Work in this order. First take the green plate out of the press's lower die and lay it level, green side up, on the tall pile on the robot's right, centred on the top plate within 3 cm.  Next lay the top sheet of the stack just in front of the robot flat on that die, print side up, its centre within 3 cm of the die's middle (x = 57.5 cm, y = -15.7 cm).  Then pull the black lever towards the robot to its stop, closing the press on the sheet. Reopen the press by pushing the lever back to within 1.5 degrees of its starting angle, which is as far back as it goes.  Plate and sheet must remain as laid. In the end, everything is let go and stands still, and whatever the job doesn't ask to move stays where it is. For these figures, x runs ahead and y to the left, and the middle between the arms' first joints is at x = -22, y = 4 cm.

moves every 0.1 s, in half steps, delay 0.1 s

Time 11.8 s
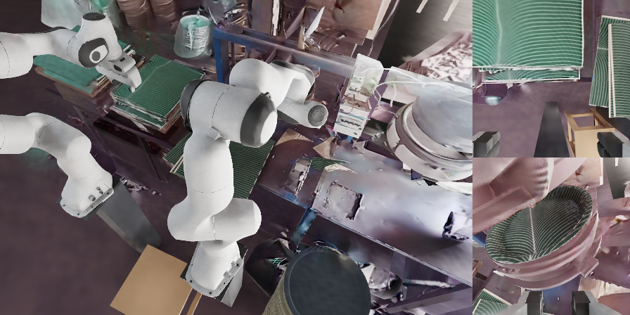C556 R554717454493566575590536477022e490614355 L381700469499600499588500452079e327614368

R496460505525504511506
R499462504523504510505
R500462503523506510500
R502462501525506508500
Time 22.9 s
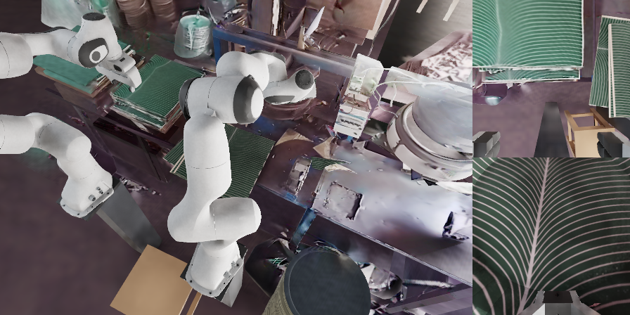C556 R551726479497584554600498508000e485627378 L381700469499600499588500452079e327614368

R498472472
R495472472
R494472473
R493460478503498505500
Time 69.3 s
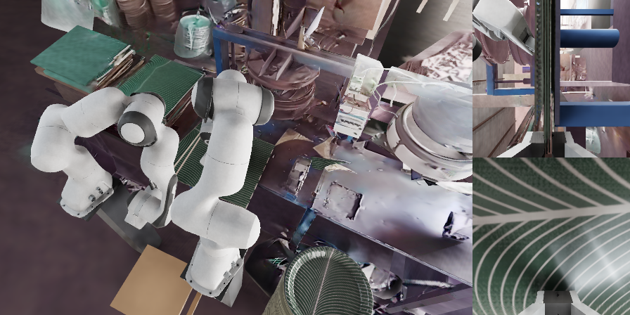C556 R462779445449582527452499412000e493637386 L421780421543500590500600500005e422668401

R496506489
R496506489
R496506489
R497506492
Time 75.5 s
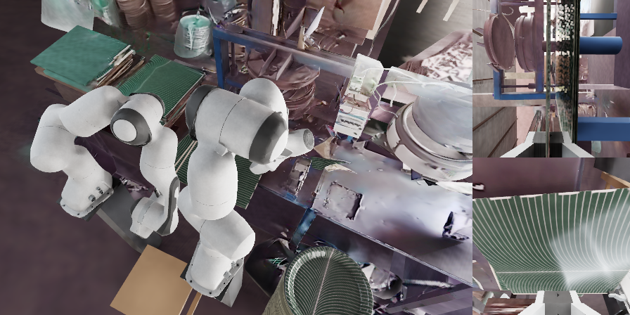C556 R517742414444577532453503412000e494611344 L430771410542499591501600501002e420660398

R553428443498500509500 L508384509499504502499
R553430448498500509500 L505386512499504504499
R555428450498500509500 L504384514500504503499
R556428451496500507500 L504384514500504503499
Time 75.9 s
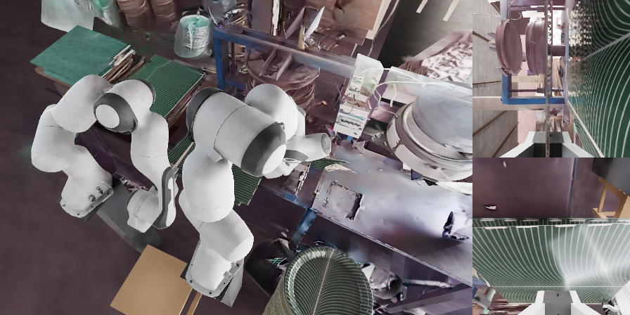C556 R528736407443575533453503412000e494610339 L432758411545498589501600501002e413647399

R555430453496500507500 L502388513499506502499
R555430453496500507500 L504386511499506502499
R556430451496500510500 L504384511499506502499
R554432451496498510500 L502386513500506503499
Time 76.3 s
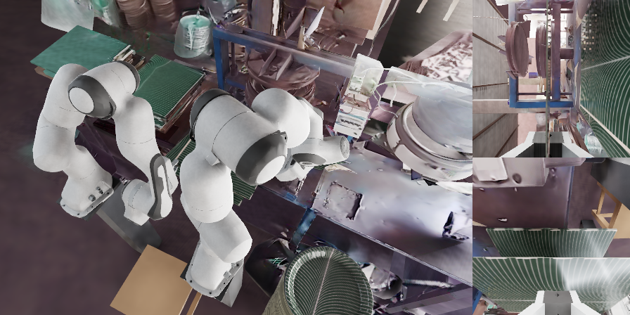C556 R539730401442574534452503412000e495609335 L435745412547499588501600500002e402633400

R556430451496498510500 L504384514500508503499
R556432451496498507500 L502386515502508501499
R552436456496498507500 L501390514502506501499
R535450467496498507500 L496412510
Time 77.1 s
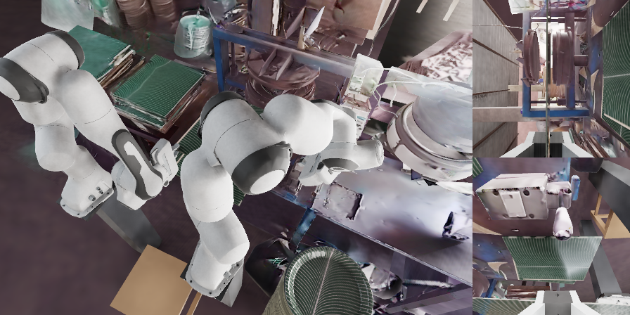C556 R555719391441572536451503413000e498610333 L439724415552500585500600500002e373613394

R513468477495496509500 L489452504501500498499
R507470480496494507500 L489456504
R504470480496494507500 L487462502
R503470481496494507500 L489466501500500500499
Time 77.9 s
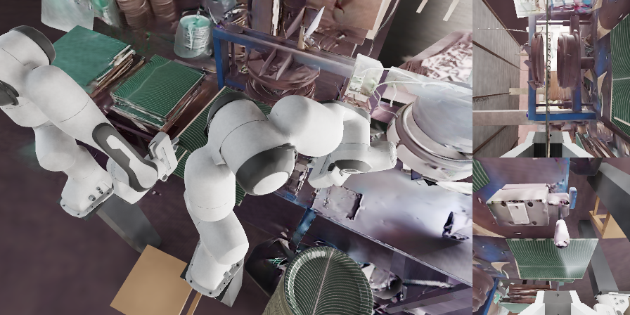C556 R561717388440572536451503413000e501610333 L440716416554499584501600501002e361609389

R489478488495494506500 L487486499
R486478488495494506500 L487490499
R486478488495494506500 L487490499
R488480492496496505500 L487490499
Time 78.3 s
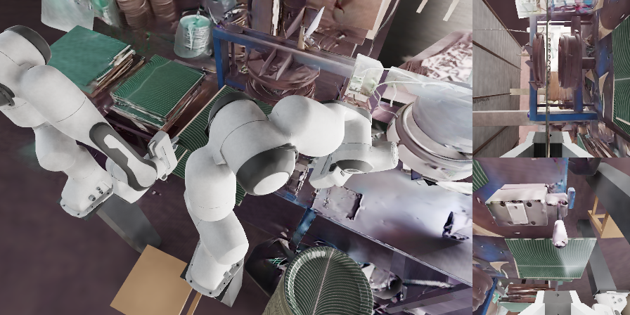C556 R560716387438571534453502412000e501610333 L439716416554499584500600501002e358609388

R491484495 L490490499
R493488499 L494490498
R493492499 L496494499
R494494500
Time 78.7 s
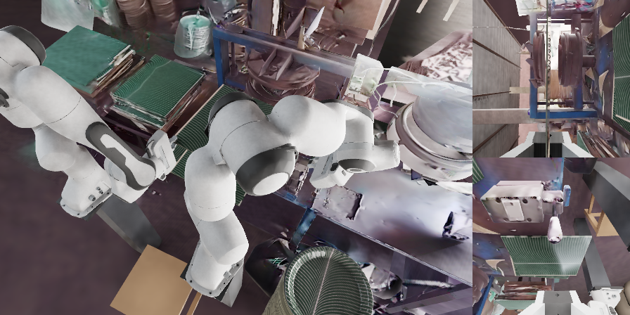C556 R560714387437570533454500411000e500610333 L438714416553499585501600501002e356609387

R496496502
R496500502
R494502500 L503504500
R496504499 L503504500
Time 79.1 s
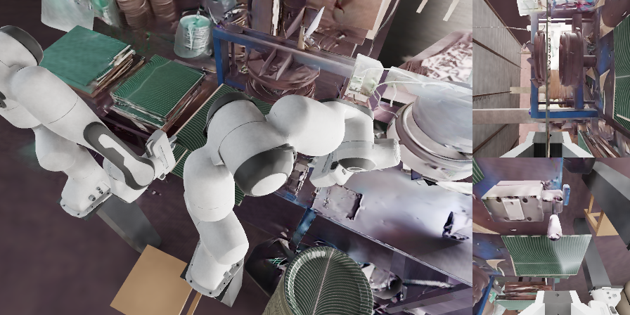C556 R560713387437571533454500411000e500610333 L438714416553499585501600501002e355609386

R496504499 L503504500
R497504497 L503504500
L503504500
L503504500
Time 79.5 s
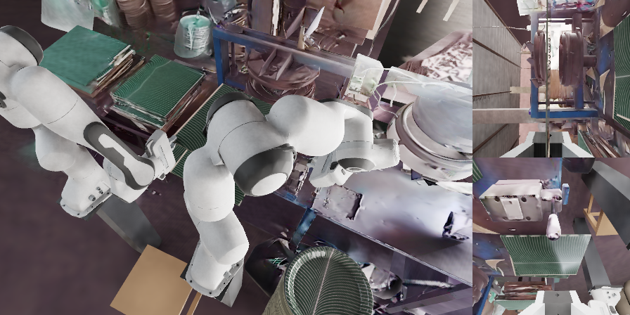C556 R559714387437570533453499412000e500610332 L438714416553499585501600501002e355609386

L503504500
L503504500
L503502500
hold
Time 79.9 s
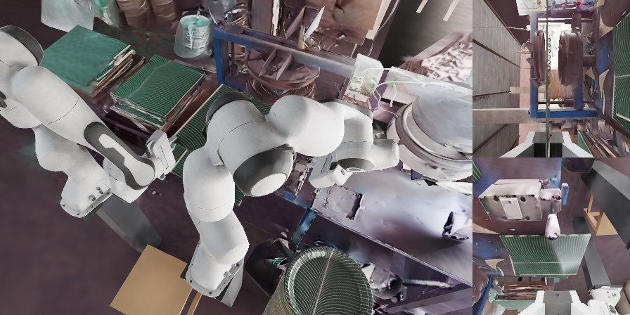C556 R559714387437570533453499412000e500610332 L438714416553499585500600501002e355609387

hold
L504500498
hold
hold
hold
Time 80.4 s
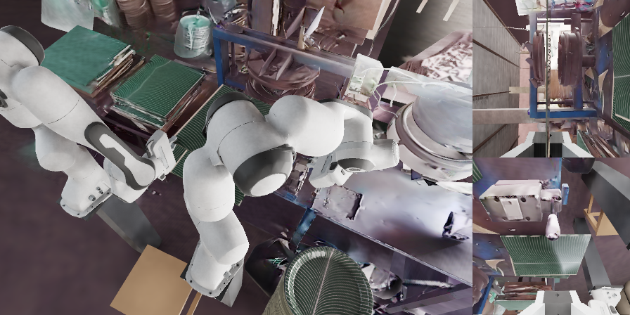C556 R559714387437571533453499412000e499610332 L438714416553499585500600500002e356609387

hold
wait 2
R510516498502500501534 L516498527
R520532496502500501534 L532500552
R528546493502500501528 L544502574
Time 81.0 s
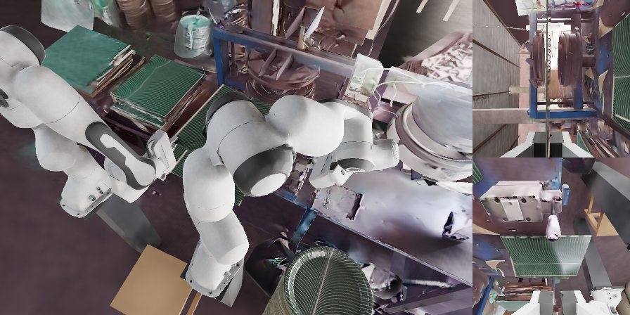C556 R560714386438571533453500412028e500610333 L439714418554499584501600501002e357609388

R535558491502500501517 L551506585
R539564489500500503509 L555510586
R542564489502500504507 L555514580
R535546494 L556514579494502500499
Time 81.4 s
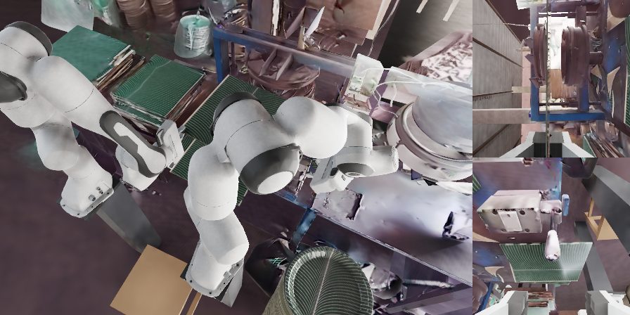C556 R562722384438572533453499412045e504611335 L447713431552497585501600503002e362610393

R531528498 L557516577493504502499
R524514503 L556514576493504502499
R522506506 L557512577496502502499
R520502504 L557512577
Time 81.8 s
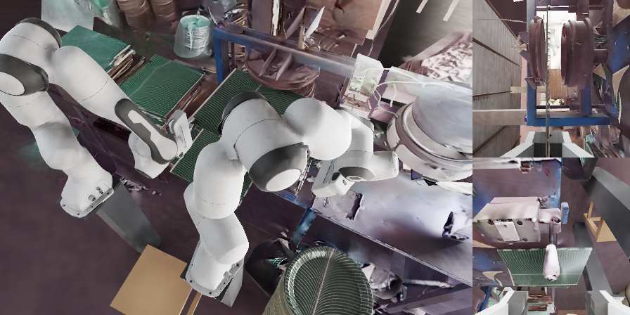C556 R564725384438572532453499412045e508613336 L454714443553497585502600502002e368611401

R517504505 L559512576
R514504505 L560514577496504505499
R509504505 L562514578496504505499
R503502505 L562512578496504505499
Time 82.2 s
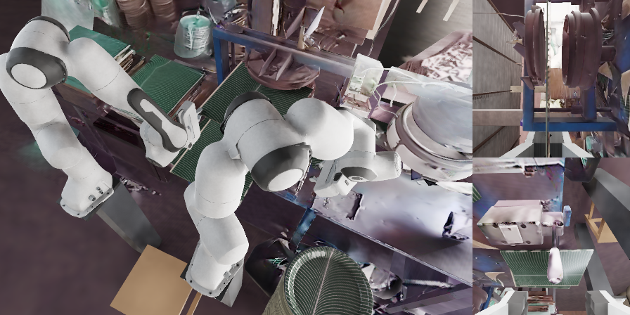C556 R566726384438571533453500412045e509613337 L461715456553497585502600502002e372613408

R499498504 L562512578496504505499
R496496502 L563512577498504506499
R496494502 L564512575498504506499
R496494499 L564512575498504506499
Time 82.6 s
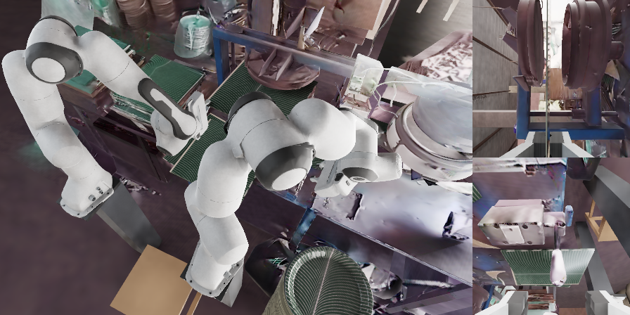C556 R566726384437570533453500412045e510614337 L469715468553498585502600501002e376616415

R498496499 L566512577498504506499
R498496499 L566510577499504504499
R498496499 L566510577499504504499
R498496499 L567512578499504504499
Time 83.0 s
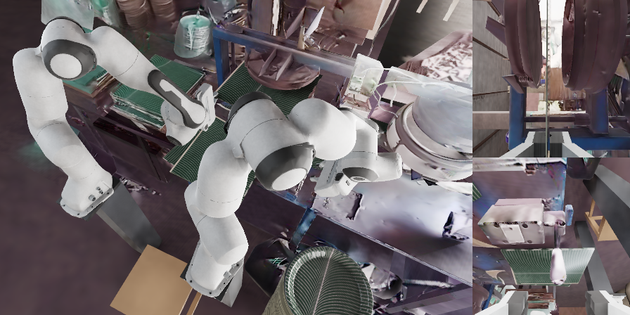C556 R566726384437570533453500412045e510614337 L476716480553498585502600501002e380620422

R498496499 L564512572499506504499
R498498499 L564520572499506504499
R498498499 L565528571498506506499
R498498499 L551526551498504506499
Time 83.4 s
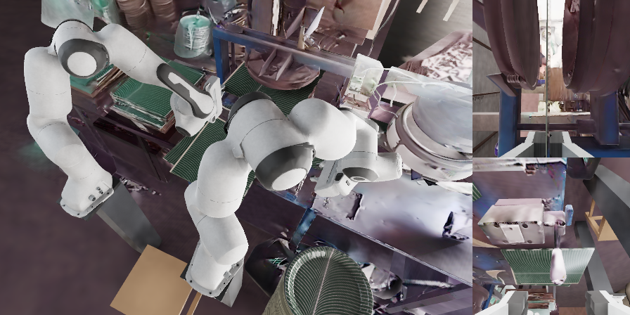C556 R566726384437570533453500412045e510614337 L483717492553498585502600501002e384625428

R498498499 L549534541499504504499
L546538533499506504499
L544544531499506504499
R496500499 L543548533499506504499
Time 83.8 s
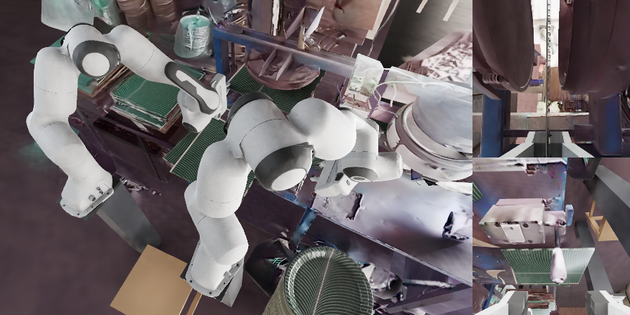C556 R567725384437570534453500412045e510614337 L488722499553499585502600500002e388631433

R496500499 L534536522499506504499
R496500499 L529522510499506504499e523522504
R496502499 L523508499499506504499e514508496
R496502499 L518500492500506503499
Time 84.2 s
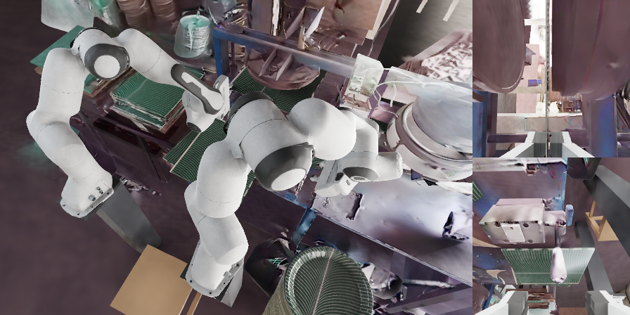C556 R566725384437570534453500412045e510614337 L490727503553499585501600500002e391635436

L516500488497506503525
L515500486499506502525
L513500485499504502521
L508498491
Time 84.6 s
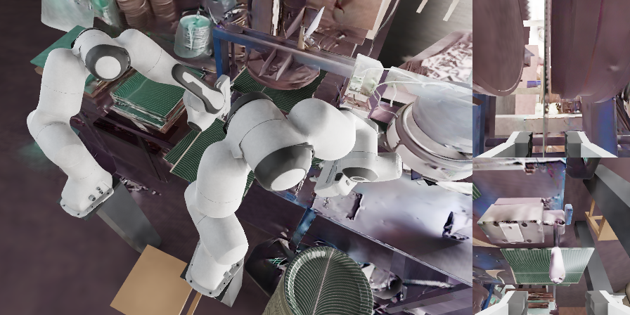C556 R566725384437570534453500412045e510614337 L492727502554500584500600500028e392636436

L504498495
hold
L497498503
L496498502
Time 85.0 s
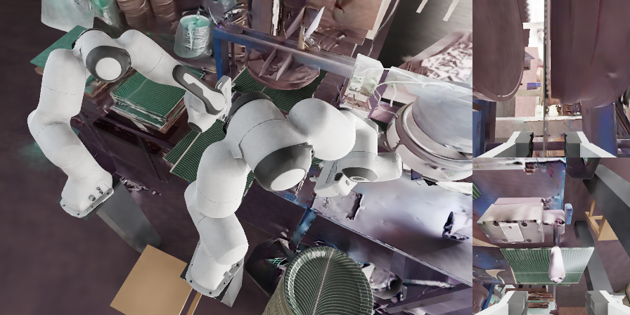C556 R566725384437570534453500412045e510614337 L492727502555500584500600500025e392636435

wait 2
L489500485
L480500472
L466496454499502502500
L454488438497502503500
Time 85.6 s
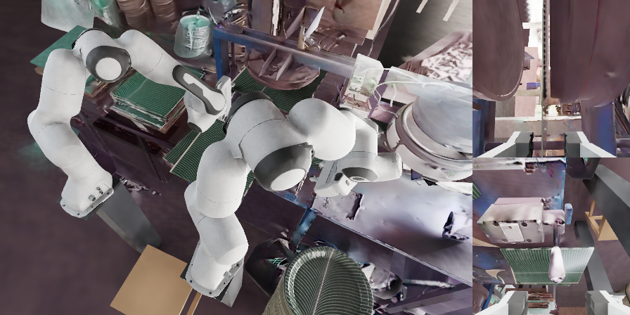C556 R566725384437570534453500412045e510614337 L492728500555501583500600499025e392634434

L440464429489506509500
L432444426482510514500
L432440438482508514500
L426430442480510514500
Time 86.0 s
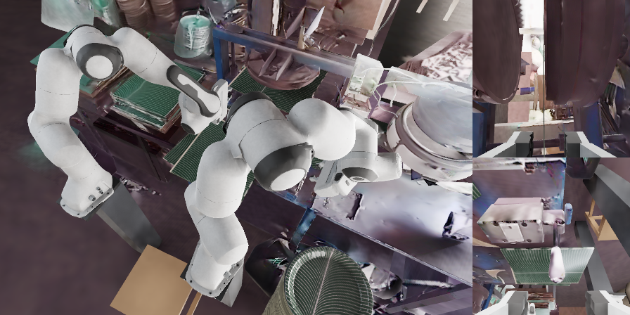C556 R566725384437570534453500412045e510614337 L487725492560509580494600493025e387628430

L424436447478508516500
L426444448480508517500
L441458461487504512500
L447464464489504509500
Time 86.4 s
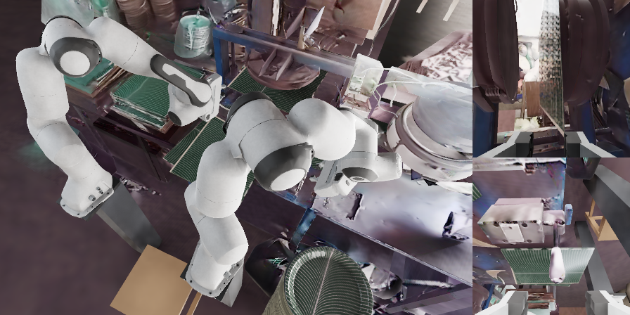C556 R566725384437570534453500412045e510614337 L480717486563522574486598483025e378619423

L454472467489502509500
L458478469489502509500
L463478473492502509500
L465478477495502506500
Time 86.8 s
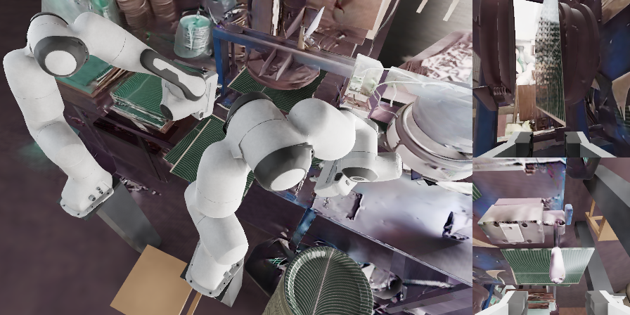C556 R566726384437570534453500412045e510614337 L477714482564529571481596478025e373616419

L468480479495500506500
L469482481496500505500
L471482482496500505500
L472484481498500506500
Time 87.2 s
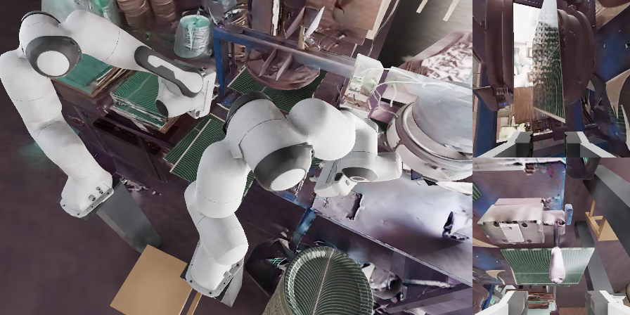C556 R566726384437570534453500412045e510614337 L475712480565532569479595476025e370614416

L475488486
L478490489
L481494491
L483496493
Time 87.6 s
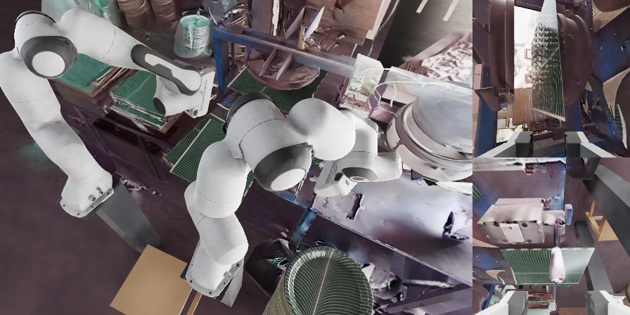C556 R566726384437570534453500412045e510614337 L474711479565534568477594475025e368613415

L484498494
L484496494
L486496495
L490496496
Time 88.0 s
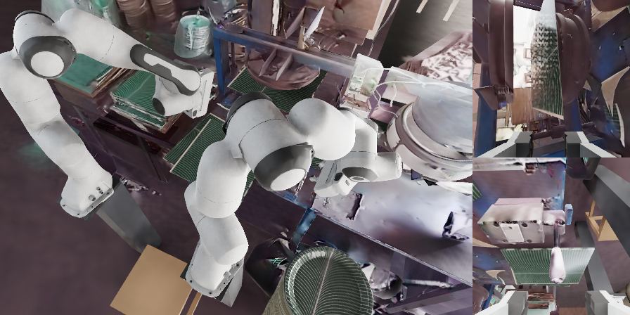C556 R566726384437570534453500412045e510614337 L472711479565534568477594475025e368613415

L494496498
hold
hold
hold
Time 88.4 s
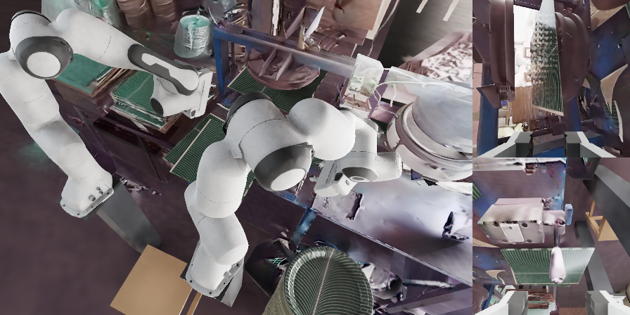C556 R566726384437570534453500412045e510614337 L471710478564534569476594475025e366612414

L503502503
L503502503
L503502503
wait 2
L502504501
L503504500
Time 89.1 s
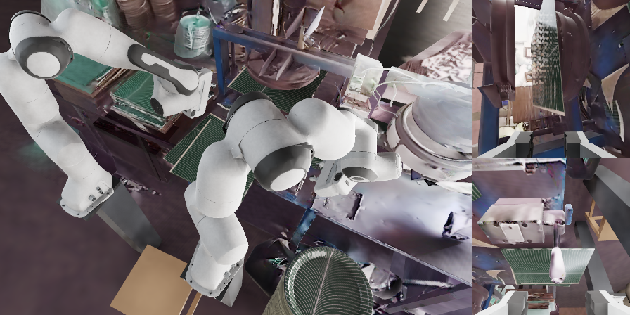C556 R566726384437570534453500412045e510614337 L471710479564534569477594476025e366612414

R489514504 L503504500
R478530510 L503504500
R466544515500500500494 L503504500
R460552521500500500494
R458554524
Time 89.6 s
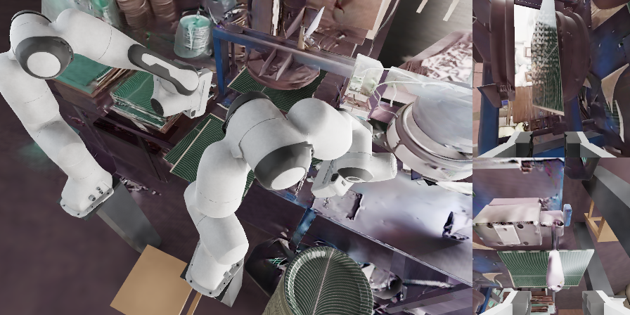C556 R562730385437571532453498412035e510614338 L471710479564534569477594475025e367612414

R459554525
R473540519506500500492
R487524512507500501492
R498510509507500501500
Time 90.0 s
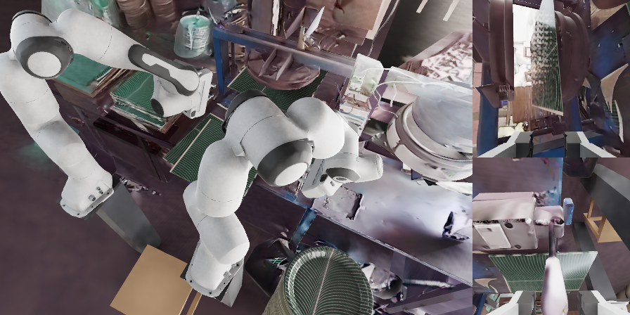C556 R557736388438572531453497412025e510614340 L471710479564534569477594475025e367612414

R500506503507500501505
R502506504507500501500
R502504504507500501500
R503504503506500500500
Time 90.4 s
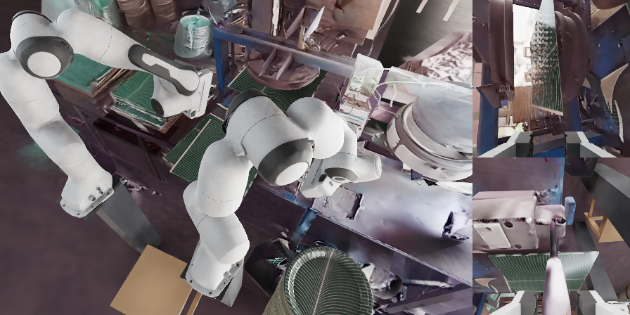C556 R557736388437571532453498412030e510615340 L471710478564534569477594475025e367612414

R500504497
R499502492
R495502482505500497500
R490500475508500497500
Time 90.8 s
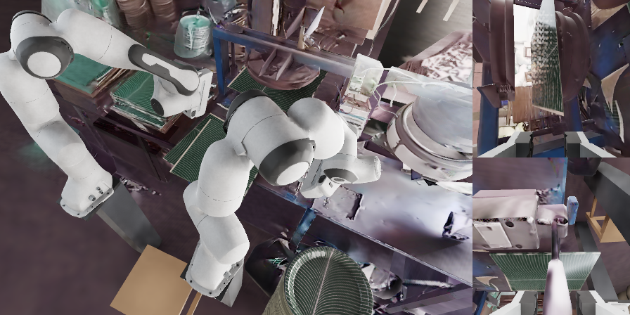C556 R557737388437571533453500412030e511615340 L471710479564534569477594475025e367612414

R482500463514500493500
R476498455516502490500
R469502441518500489500
R463506427518500489500
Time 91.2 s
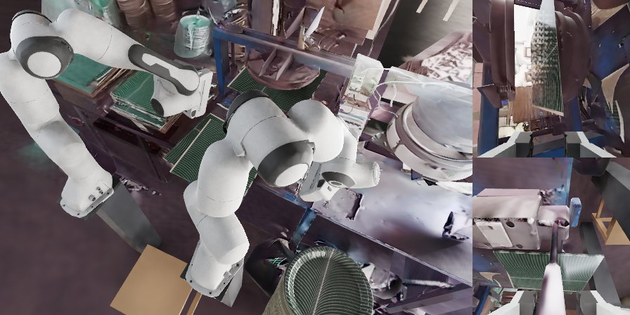C556 R556738387440570539453509412031e510614339 L472710479564534569477594476025e367612414

R456512416518500489500
R452516407516500490500
R448524401516500490500
R447530397516498490500
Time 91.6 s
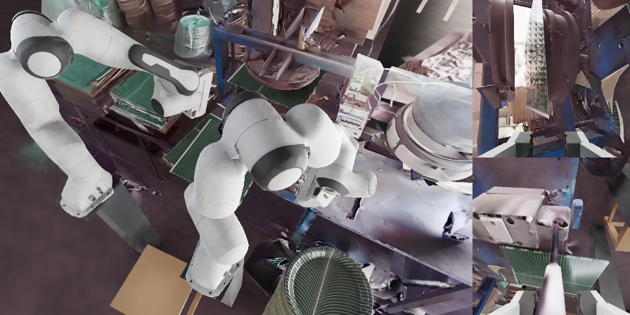C556 R554739383445569547453521414031e507613336 L472710478564534569477594475025e367612414

R450530405511498494500
R455530412
R458528420
R463528427
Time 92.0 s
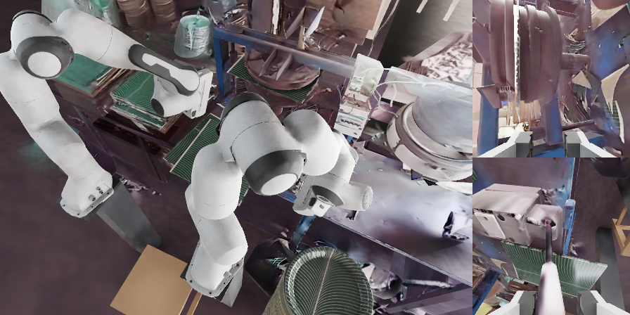C556 R551740378447567552454529416031e506612334 L472710478564534569477594475025e367612414

R464526431494498500500
R466526433493498502500
R464526431493498502500
R463528427493498502500
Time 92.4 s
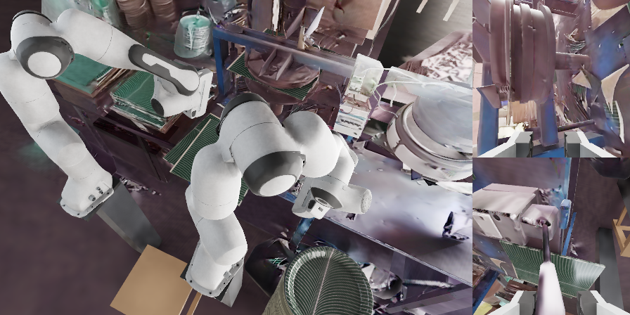C556 R551740377447567552455530416031e506612334 L472710479564534569477594475025e367612414

R469524438493498502500
R473520446493498502500
R477516453493500502500
R479514457493500502500
R482512463493500502500
R485510468493500502500
R487508472493500502500
R490506478493500502500
R490504478493500502500
R490504478493500502500
R490504478493500502500
R490504478493500502500
R490504478493500502500
R490504478493500502500
R490504478493500502500
R490504478493500502500
R490504478493500502500
R490504478493500502500
R490504478493500502500
R490504478493500502500
R490504478493500502500
R490504478493500502500
R498498493493500502500
R506492508493500502500
R508490512493500502500
R509488514493500502500
R513486522489498504500
R516484530485498505500
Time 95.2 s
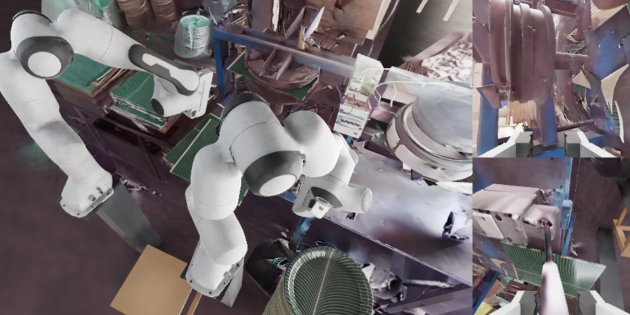C556 R552740378447567552454529416030e506612334 L472710478564534569477594475025e367612414

R521482540481498510500
R526482547477498511500
R532478560477498511500
R539476574477498514500
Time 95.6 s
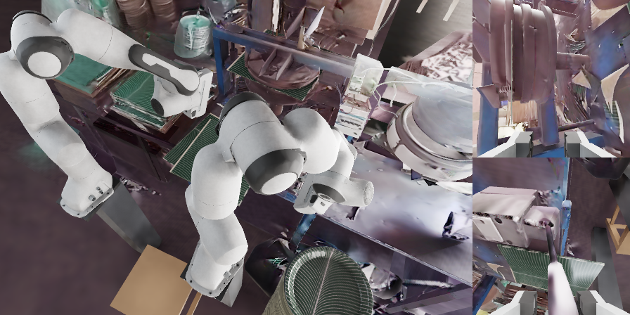C556 R553739380445570546453520414031e506612335 L472710479564534569477594475025e367612414

R545478585477498514500
R551480593477500514500
R553484600478500513500
R556488606478500513500
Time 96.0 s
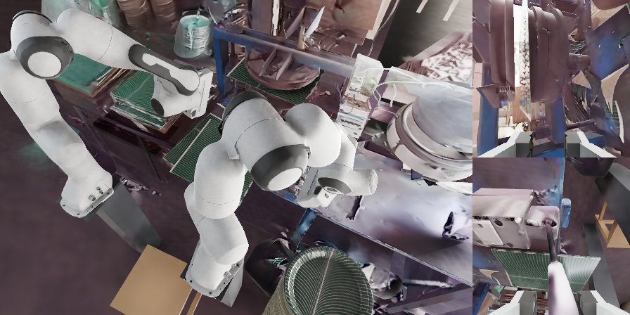C556 R555738384440570538453508412031e508613337 L472710479564534569477594475025e367612414

R554492599482500508500
R550494592488500505500
R546496584493502502500
R543498578
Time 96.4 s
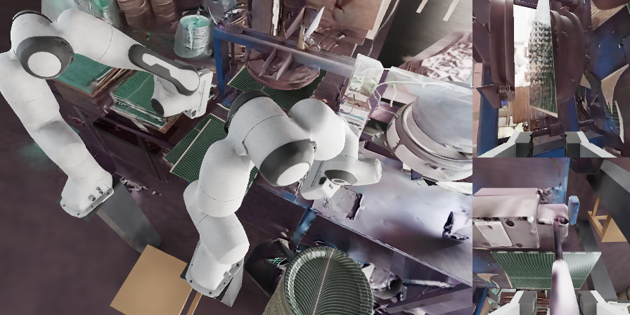C556 R557737389437570534454501411031e511615340 L472710479564534569477594475025e367612414

R540498573
R540500573
R543500575
R545498579
